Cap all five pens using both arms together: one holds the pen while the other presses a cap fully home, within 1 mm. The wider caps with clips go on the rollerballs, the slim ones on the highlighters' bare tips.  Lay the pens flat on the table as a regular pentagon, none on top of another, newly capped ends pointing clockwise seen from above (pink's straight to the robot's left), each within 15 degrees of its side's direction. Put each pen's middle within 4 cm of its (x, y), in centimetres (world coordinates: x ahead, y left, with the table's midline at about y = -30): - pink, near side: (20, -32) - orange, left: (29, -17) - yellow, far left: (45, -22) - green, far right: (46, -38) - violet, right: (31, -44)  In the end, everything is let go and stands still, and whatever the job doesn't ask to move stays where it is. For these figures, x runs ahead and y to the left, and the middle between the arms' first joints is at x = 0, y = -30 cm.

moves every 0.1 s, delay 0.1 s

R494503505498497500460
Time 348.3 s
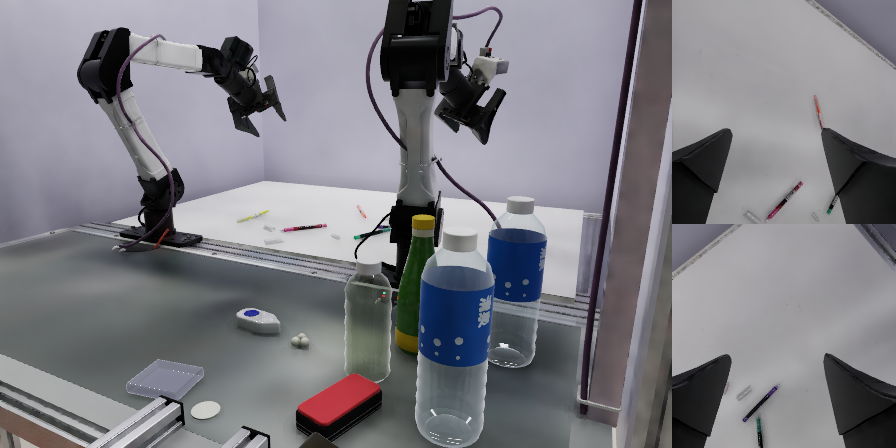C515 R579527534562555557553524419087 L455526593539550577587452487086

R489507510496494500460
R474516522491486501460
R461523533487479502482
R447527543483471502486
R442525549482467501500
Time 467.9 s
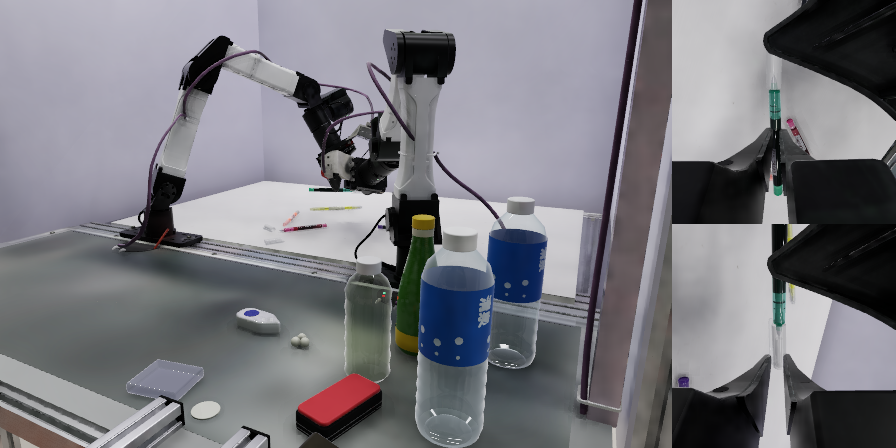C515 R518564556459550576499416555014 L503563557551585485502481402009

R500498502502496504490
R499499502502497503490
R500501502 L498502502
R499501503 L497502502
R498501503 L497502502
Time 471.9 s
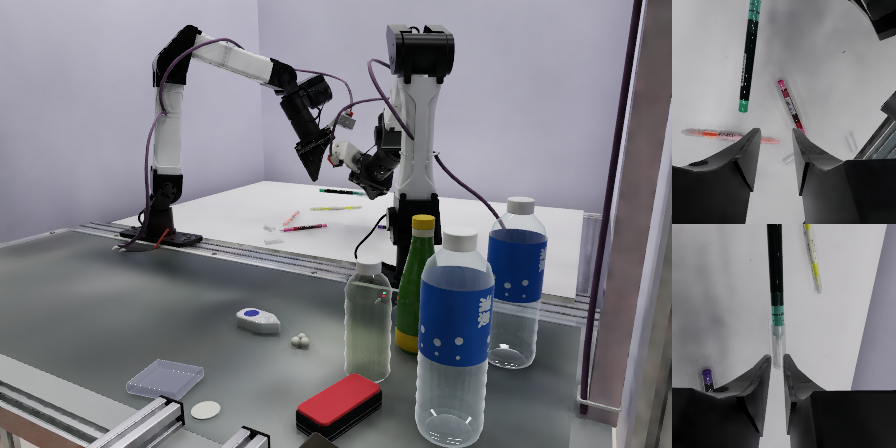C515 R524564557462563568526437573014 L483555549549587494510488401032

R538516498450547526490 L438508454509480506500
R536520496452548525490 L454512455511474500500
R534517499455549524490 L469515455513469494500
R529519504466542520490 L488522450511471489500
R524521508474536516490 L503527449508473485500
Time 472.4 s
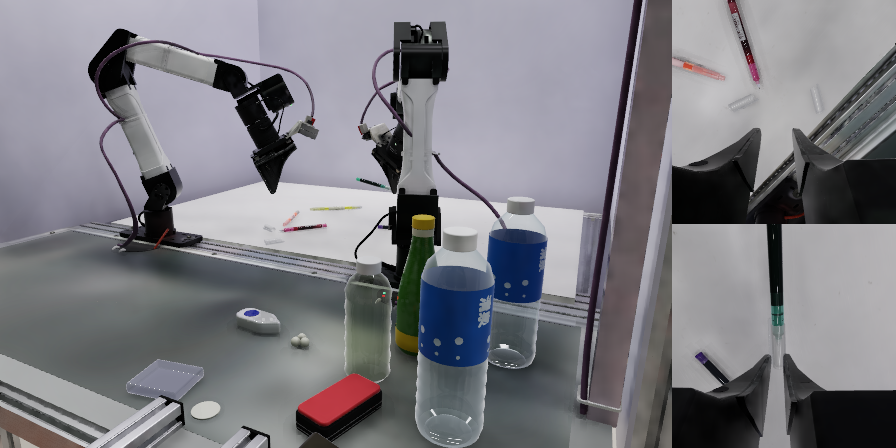C515 R541565565476583550577486562014 L464560524547588512525500403032

R513530504483524511490 L511532462504477486500
R504535503490515508490 L514534474501480488500
R499536500494508505490 L512531493501484492500
R497536500497504503490 L508528502502488495500
R496534500498502502490 L507516504502492495500
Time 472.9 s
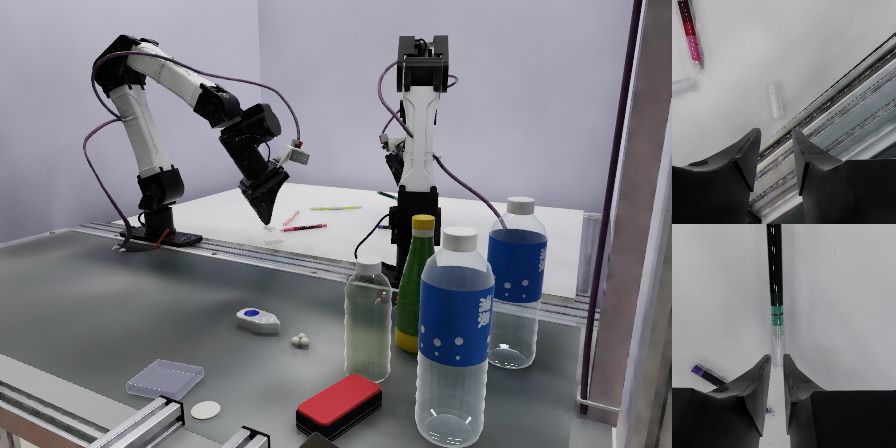C515 R545575565478588542589500545014 L463573513549585522540501408032

R496533500498501502490 L507509503502495495500
R497525502 L507504503502496496500
R498520503 L505503503503497497500
R497515503 L503503503503498498500
R497513501 L502504504503498498500
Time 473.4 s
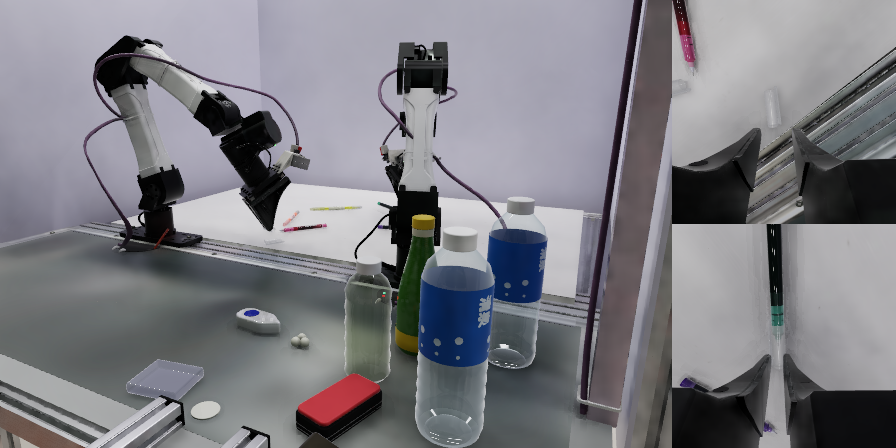C515 R545581565479588542590501544014 L464574513550583523542500409032

R497513501 L502503503503498499500
R497513500 L501502502
R496513500
R496513499
R496512499
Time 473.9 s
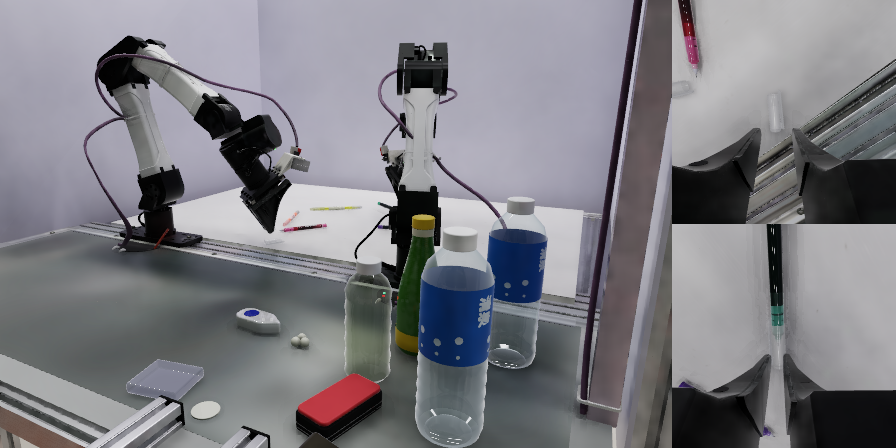C515 R545582566479588542590501544014 L464576513551582526544502410032

R497507499
R498501501
R499498501
hold
hold
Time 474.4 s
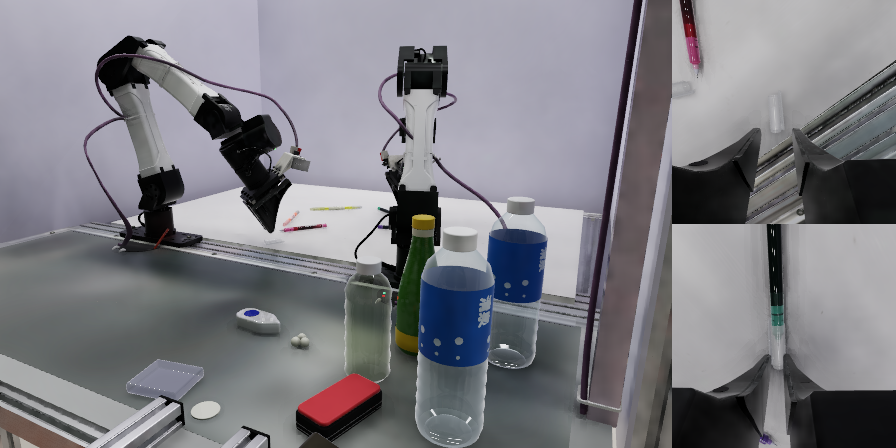C515 R544584565478588541590502543014 L464576513551582527544502410032

R498499500
hold
hold
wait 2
R500499500500500500533
R501499500500500500533
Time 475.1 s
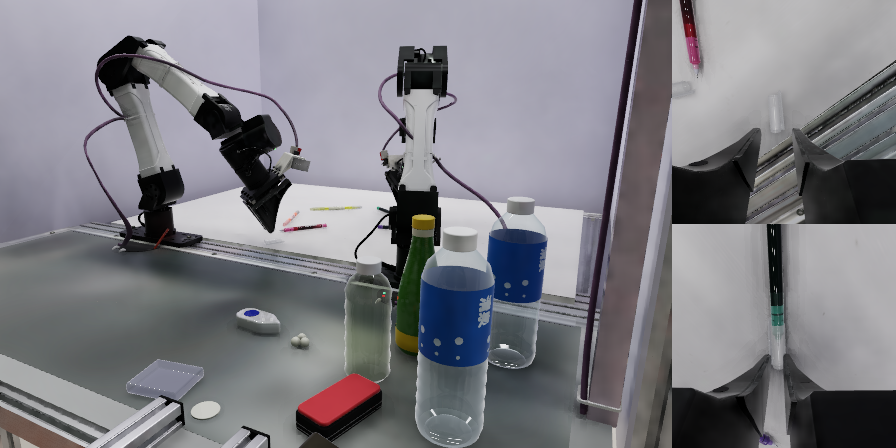C515 R544584565477588541590503544015 L464576513551582527544502410032

R501498500500500500530
R501497500
R501493500
R501489500
R500477499
R500465500
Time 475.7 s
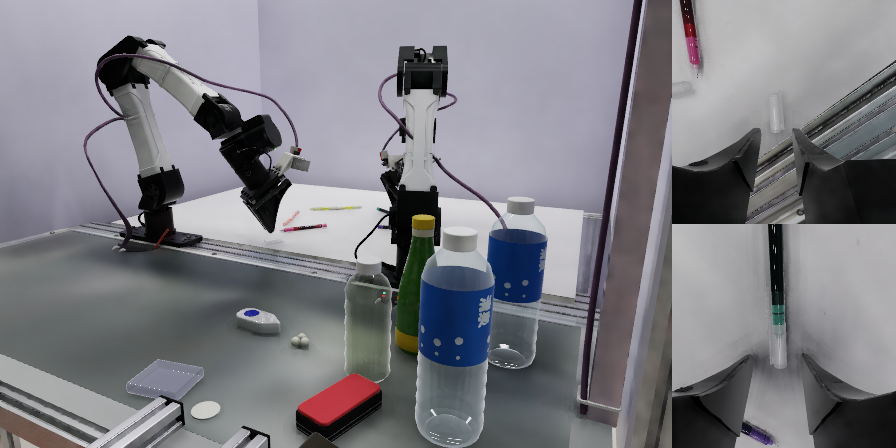C515 R544584564477589540590504544046 L464576513551582527544502410032

R493452496499495499484
R486441492498490499484
R467439484498477499488
R450444477498464499500
R431455470498452500500
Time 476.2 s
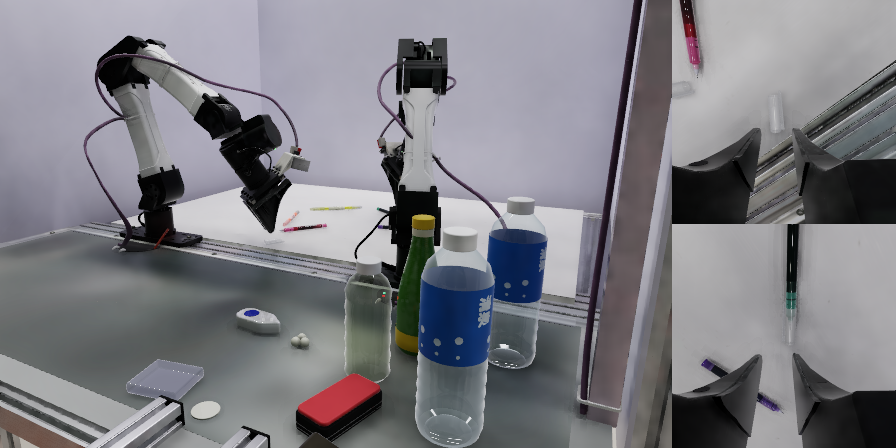C515 R539572562473590533584506554030 L465576513551582527544502410032

R423463466498445501500
R422470467501442502500
R423473469503441504500
R423482470504442506500
R423490470504442508500
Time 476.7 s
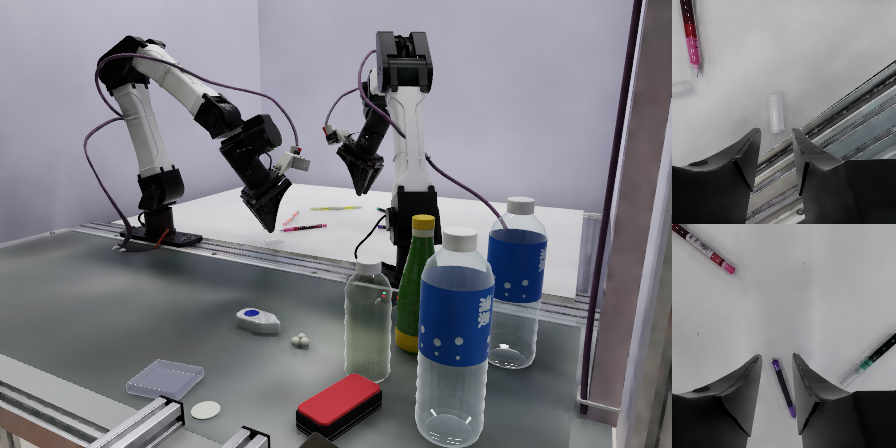C515 R509564552456590508533507594030 L464575513551582527544502410032

R424502471503444509500
R426511471502446509500
R438517475501454509500
R448519479502461509500
R467521486501474507500
